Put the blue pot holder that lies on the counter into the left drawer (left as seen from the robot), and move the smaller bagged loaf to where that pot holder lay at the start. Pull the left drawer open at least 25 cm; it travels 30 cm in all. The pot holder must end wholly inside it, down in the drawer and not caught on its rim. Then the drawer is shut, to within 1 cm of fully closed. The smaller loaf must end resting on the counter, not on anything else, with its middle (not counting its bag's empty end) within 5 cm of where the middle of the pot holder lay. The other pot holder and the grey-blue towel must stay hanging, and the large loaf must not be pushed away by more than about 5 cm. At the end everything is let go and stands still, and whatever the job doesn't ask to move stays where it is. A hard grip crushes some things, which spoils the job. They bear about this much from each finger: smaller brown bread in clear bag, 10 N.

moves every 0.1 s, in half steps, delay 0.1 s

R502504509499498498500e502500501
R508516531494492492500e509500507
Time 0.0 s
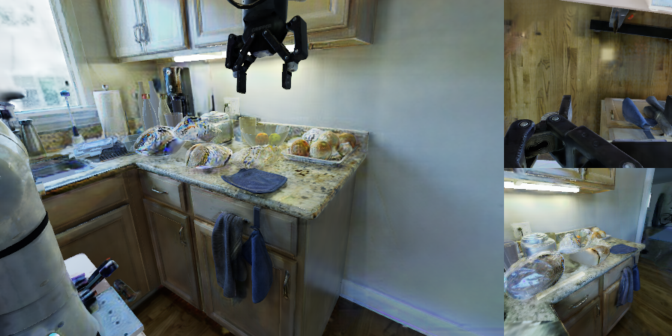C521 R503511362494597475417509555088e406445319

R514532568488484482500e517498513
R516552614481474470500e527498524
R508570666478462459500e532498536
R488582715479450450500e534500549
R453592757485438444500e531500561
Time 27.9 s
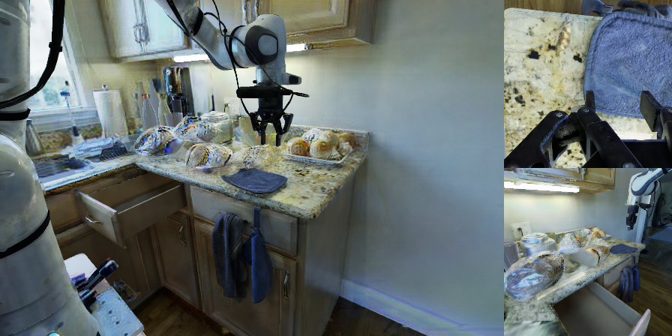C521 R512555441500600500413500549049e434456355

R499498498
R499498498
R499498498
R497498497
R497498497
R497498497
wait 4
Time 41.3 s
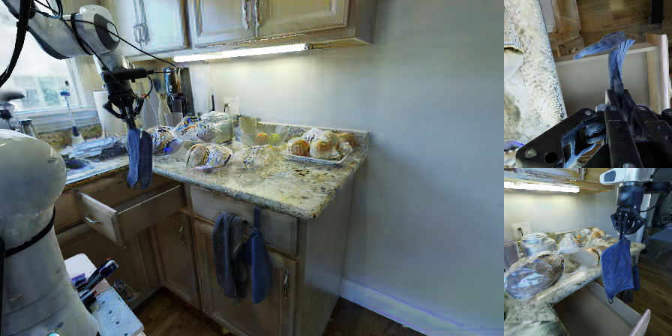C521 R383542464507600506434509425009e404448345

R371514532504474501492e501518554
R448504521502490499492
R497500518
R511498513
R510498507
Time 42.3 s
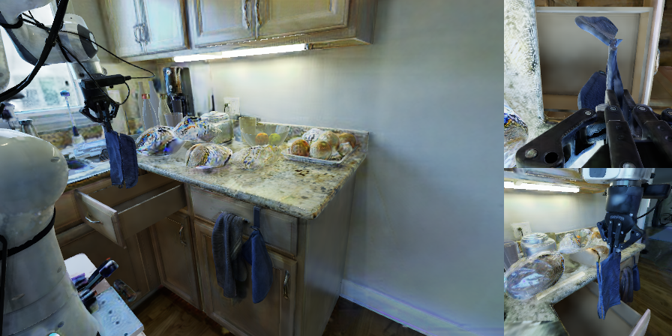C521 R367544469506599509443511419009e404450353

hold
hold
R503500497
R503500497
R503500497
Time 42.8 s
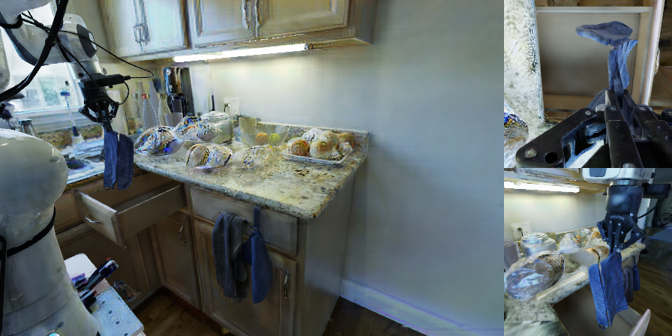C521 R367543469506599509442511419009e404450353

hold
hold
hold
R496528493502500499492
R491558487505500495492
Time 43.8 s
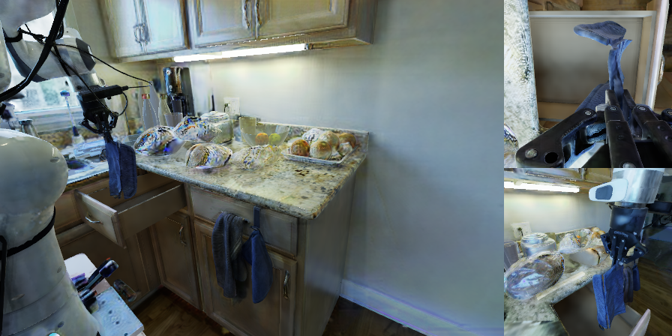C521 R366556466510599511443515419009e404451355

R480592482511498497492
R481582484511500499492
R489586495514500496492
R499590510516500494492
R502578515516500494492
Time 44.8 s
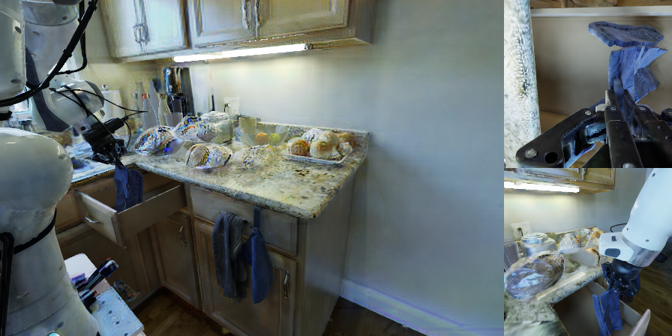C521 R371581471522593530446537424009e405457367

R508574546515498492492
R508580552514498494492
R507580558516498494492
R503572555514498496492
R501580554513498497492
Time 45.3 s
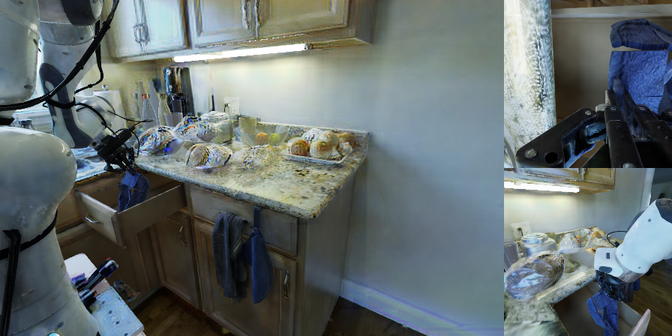C521 R377591480531587539450550429009e405463376

R501588554513496497492
R498584545511496497492
R497592547511496497492
R496594551512496495492
R493586546510496494492
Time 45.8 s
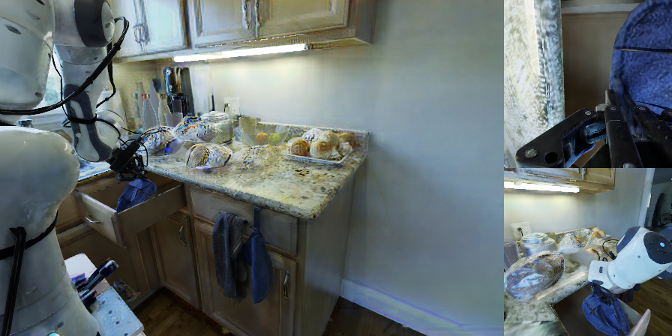C521 R381602489535581547453559434009e403472385

R487592546512498495492
R483598547512498493492
R479588540510498493492
R465586542508496494492
R457580544507496496492
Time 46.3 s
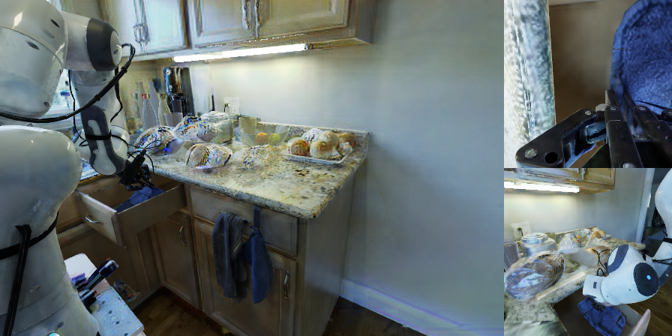C521 R382615497539575553456566439009e400483393

R463560535505496497492
R463552537
R465544536502498499492
R465540536
R468536526
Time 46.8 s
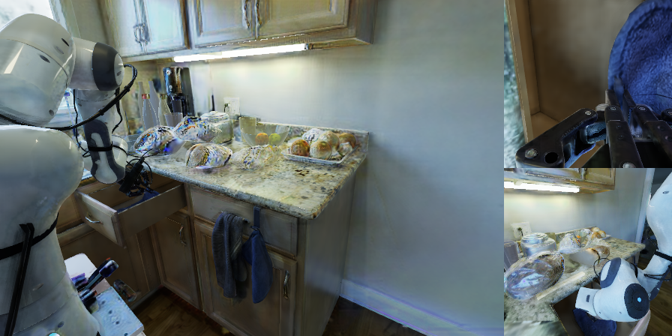C521 R377622504540573555456568441009e397492398

R469536521501496498492
R470536517
R472534513
R472534513
R474532511497496497492
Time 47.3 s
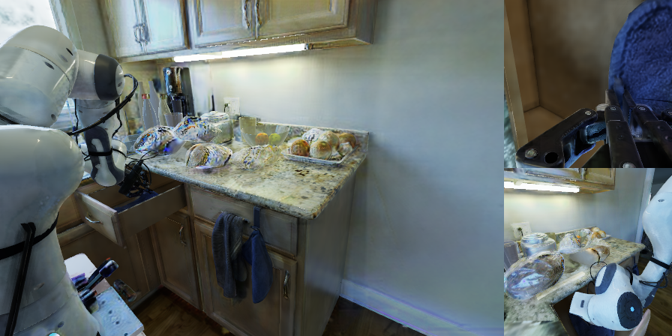C521 R374624508540572557456569443009e395497400

R475532510497496497492
R473532509497496497492
R476530504497494497492
R479526500495494496492
R482524497495494496492
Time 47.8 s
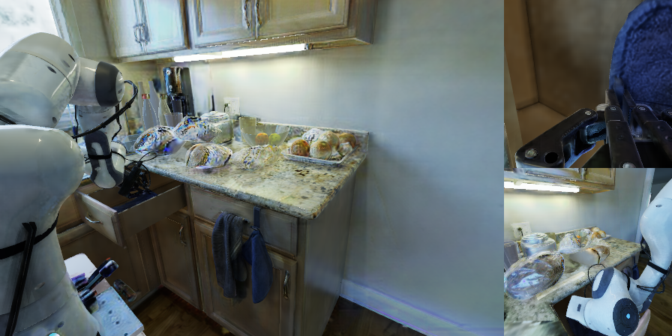C521 R373626510540571557457570444009e394500401

R485520496495496496492
R485520494494496498492
R485520494494496498492
R487518494494496498492
R491514495
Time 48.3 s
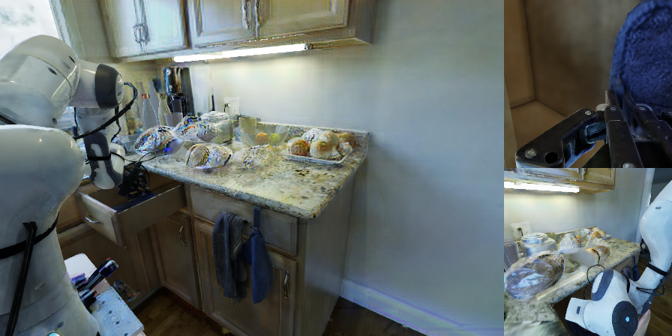C521 R371627510541572557458570442009e393502401

R495510496
R498504499
hold
hold
R500498500501500502516
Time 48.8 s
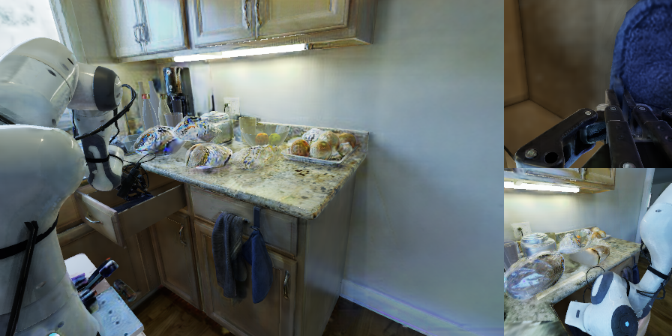C521 R371629510541572556459569441009e392503401

R500498500499500502516
R501498498500500500515
R501498498500500500506
hold
hold
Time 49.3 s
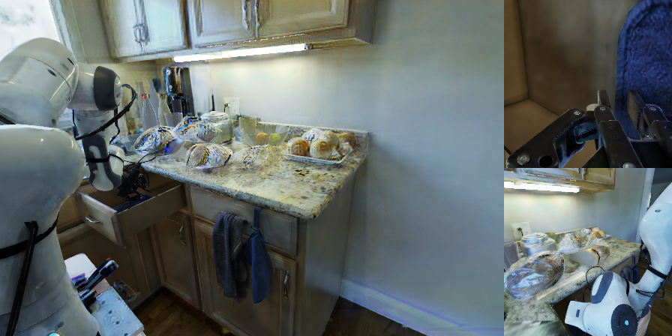C521 R371629510540572556459569441024e392503401

hold
hold
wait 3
R494474478494500507500
R485450456487500511500
R477422433479500515500
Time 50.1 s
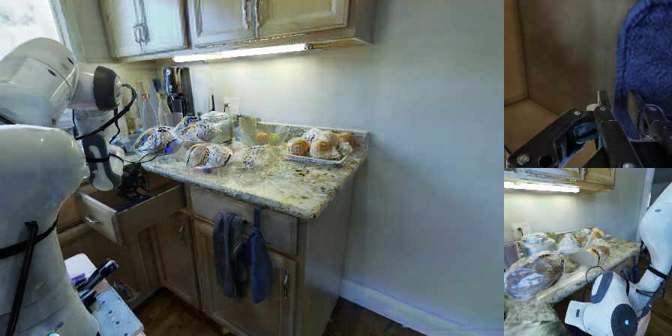C521 R370628509539574555457568440024e393500400

R474400414472500517500
R477396396470498519500
R485398384470498519500
R497418377470498519500
R506436373470498517500
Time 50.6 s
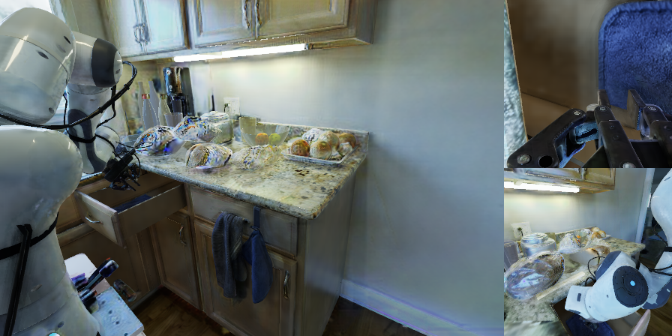C521 R363612496528586542449551430024e399485394

R513456385473498513500
R515466386473498513500
R515470386475498516500
R512472396477498514500
R515470394477498514500
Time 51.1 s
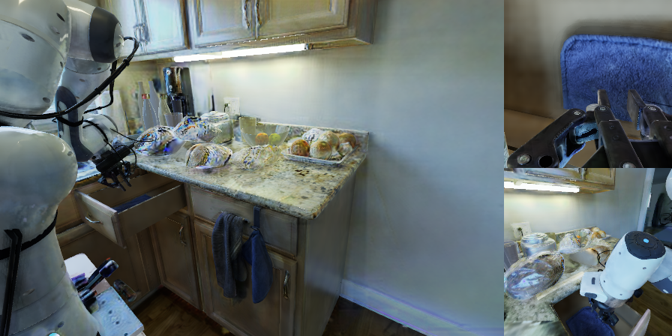C521 R363606479518594527445533423024e407473386

R514468390475498514500
R512470397478500513500
R513470394480500511500
R512474391481498509500
R510476397483498508500
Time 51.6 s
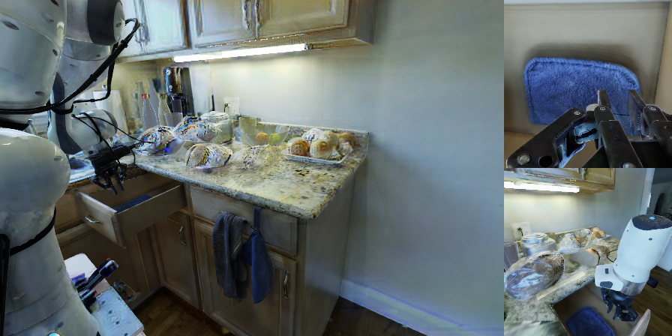C521 R363603463508599513442516420024e412466379

R511480395485498508500
R509480393488498507500
R509484399488500505500
R510484397489500503500
R510484403491500504500
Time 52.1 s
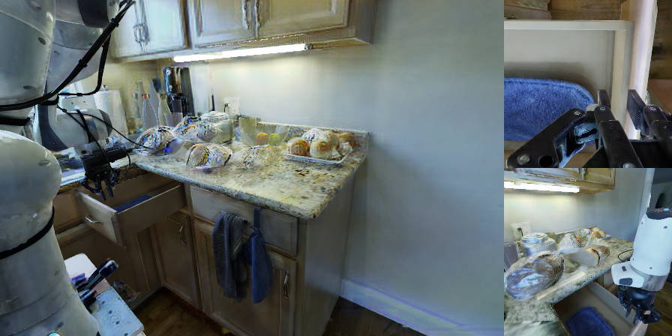C521 R362601446501600504442504419024e414460372

R512486412491498502500
R514486427494498500500
R515488440496500499500
R514488450496500499500
R512490456
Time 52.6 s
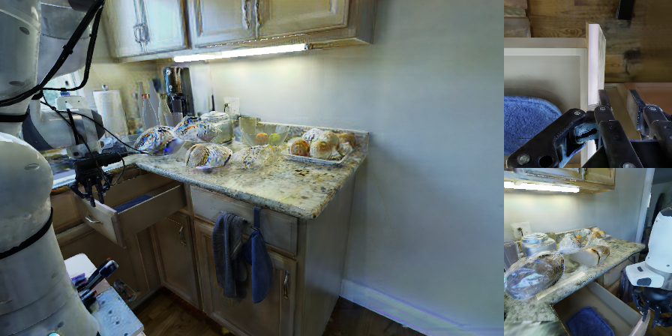C521 R362600434497600498442497419024e413456365

R513490462498500499500
R512490466
R513492468
R514492471499498498500
R512492470
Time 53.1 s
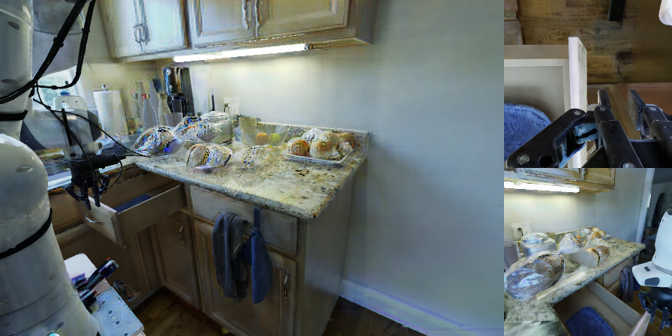C521 R361600429495600496442494419024e413454362

R513492477
R513492483
R514492487
R513492491
R513492491
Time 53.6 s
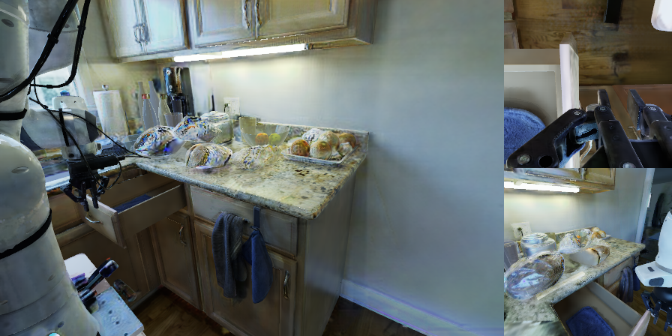C521 R362600427495600495443493418024e412453360

R510494493
R507496496
R505496497
R500498500
hold
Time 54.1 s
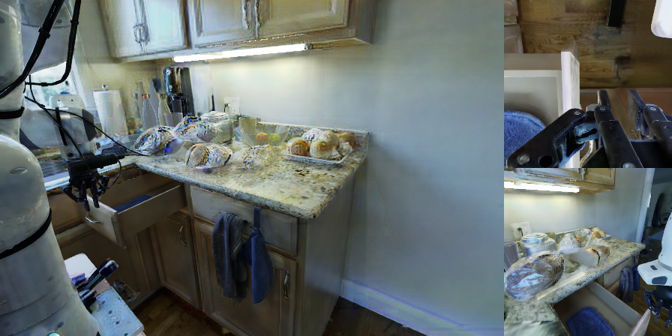C521 R363599426497600496443495418024e410452358

hold
hold
hold
hold
hold
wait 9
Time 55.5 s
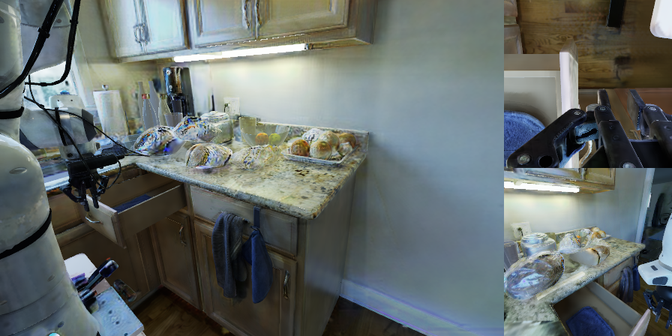C521 R363599426497600496443495418024e410452358

hold
hold
hold
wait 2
R504528501
R504554501
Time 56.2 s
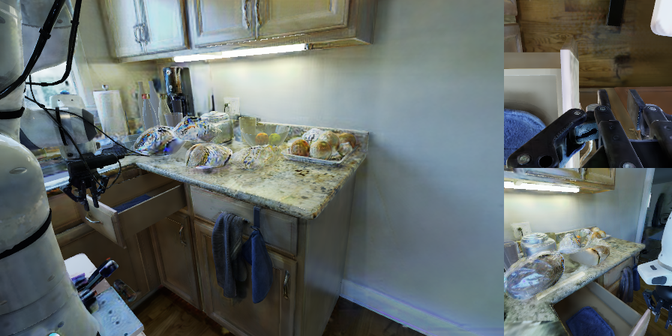C521 R363599427497600496443495418024e411453360

R501572502
R496582501
R493564509498504501500
R494544515
R498522522502502499500
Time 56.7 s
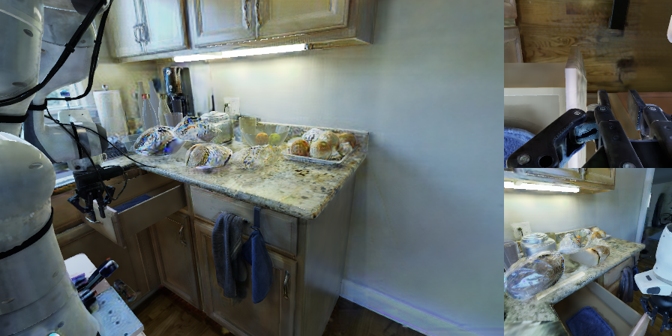C521 R366611427497600495442494418024e414458368

R501510527505500497500
R506504531507500496500
R511502534507502496500
R515500537509502496500
R514502539509502496500
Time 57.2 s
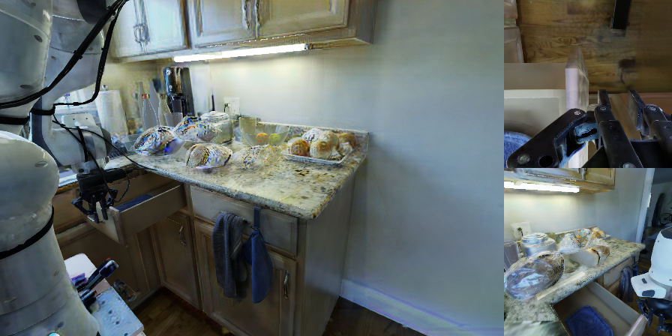C521 R366612429498600496442496418024e415460372

R513502541510502494500
R513502541510500494500
R517504550513500491500
R519504559518500488500
R526504578525502484500
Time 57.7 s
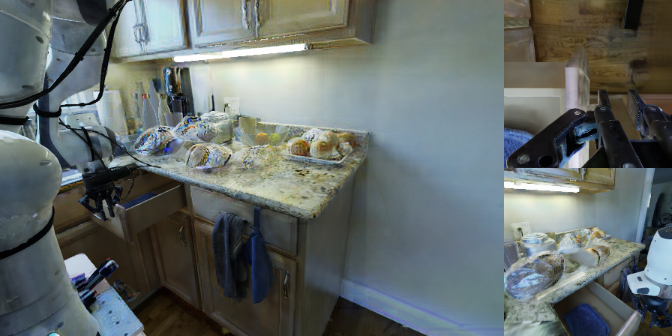C521 R370613435502600501443502418024e414461373

R532502594533502480500
R537500606537502477500
R537498614540500474500
R525496598534500481500
R524496600534500481500
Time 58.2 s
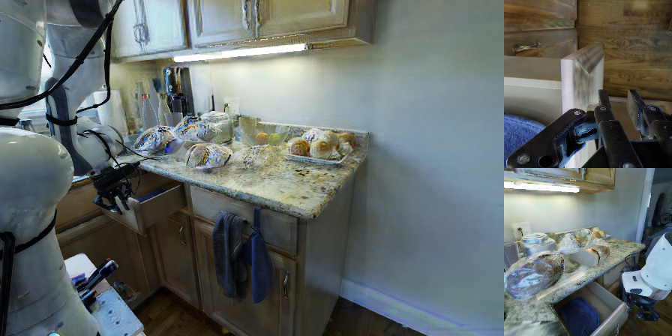C521 R378614449516597520445526421024e409463376

R526496601537500479500
R524498586530502481500
R528498593533502480500
R530498600536502477500
R527498590533500480500
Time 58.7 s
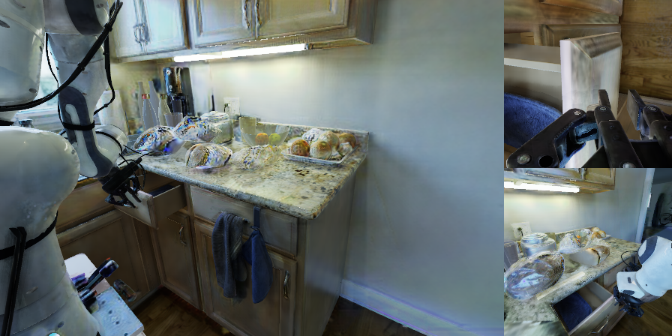C521 R383614462527589537449546427024e404467380

R527498597535500479500
R529498604536500477500
R525498590533500480500
R523498589530500483500
R523500587529498485500
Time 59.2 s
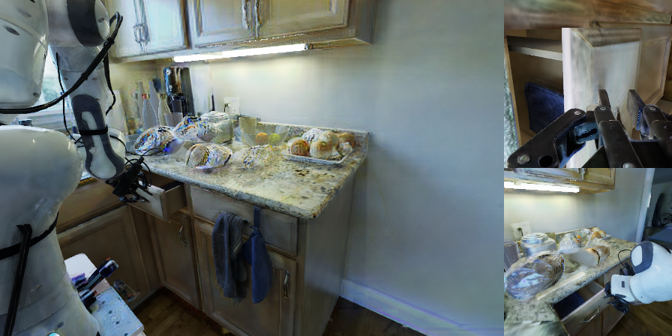C521 R389614475539576552456565438024e401471384

R528500585525498486500
R529502581520498489500
R520502564514498494500
R517502559512498495500
R515502552509498496500
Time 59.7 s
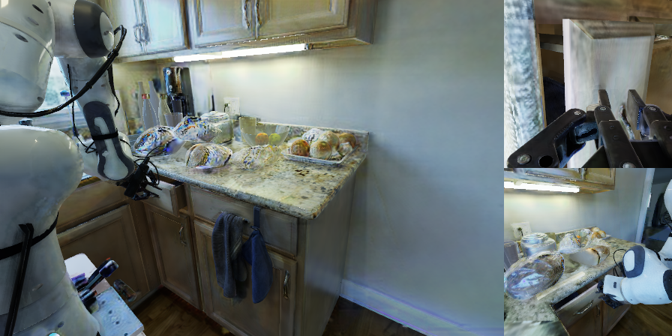C521 R395614486543568559461573444024e400476388

R514502547509498496500
R508502540509498498500
R509502536509498498500
R507504533507498498500
R508504531507498498500
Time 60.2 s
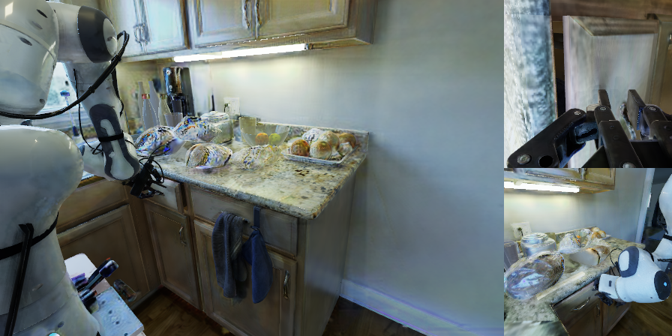C521 R398614491544566561462575446024e401478390

R507504533507498498500
R509504534507498498500
R510504532507498498500
R507504529506498500500
R502504523
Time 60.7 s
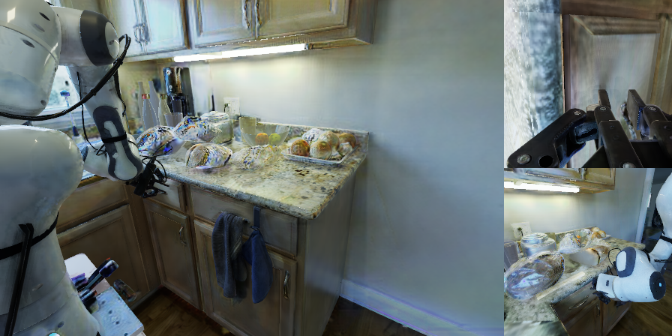C521 R400614494545564562463577447024e401480391

R499504518
R498504516
R498504514
R498502514
R498502514
R498502514
R498502514
R500502515
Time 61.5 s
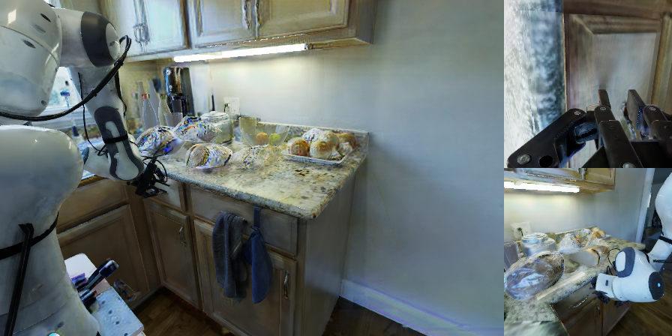C521 R400615494545564562463577448024e401480391

R485482494497500503506
R471462471492500506506
R458436449487500511505
R451412428480500513500
R466390420475498516500
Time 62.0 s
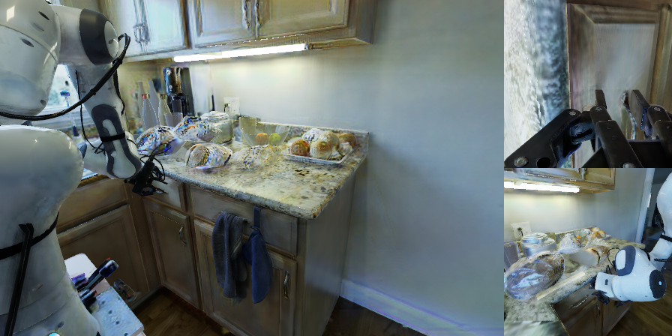C521 R395610493543567561460574446030e401476388

R487376420472498517500
R511368430472496517500
R525368439472496517500
R530370444472496517500
R527374447472496517500
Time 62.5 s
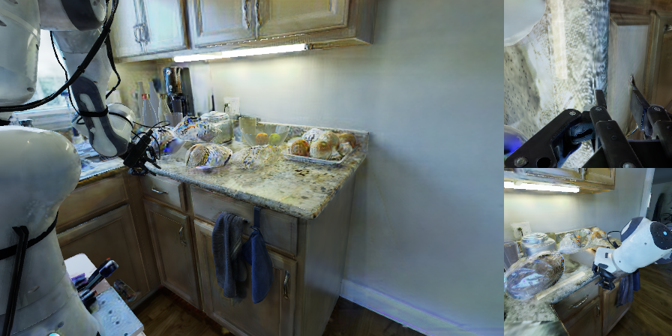C521 R397587489536579550452561437030e406463375

R526378451472496517500
R527382456473494515500
R537388465477496516500
R548394470479498517500
R557404481483500518500
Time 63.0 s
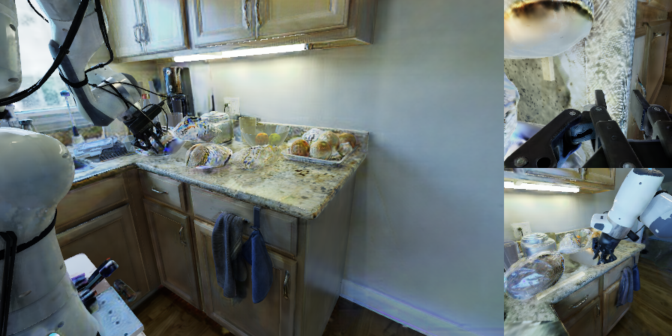C521 R404565488526589539446546430030e410454362

R564408493486502519500
R569416507488504520500
R570422515490504522500
R569426521490504522500
R568428525490504522500
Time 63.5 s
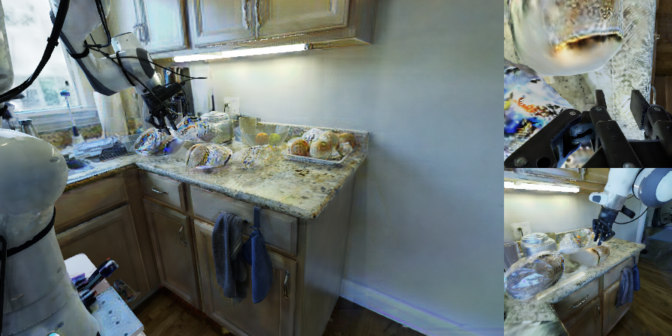C521 R421548491517593533437536431030e412452357

R565428528489504524500
R563430534491504525500
R558438539491502525500
R553446540491502525500
R527468530493498519500
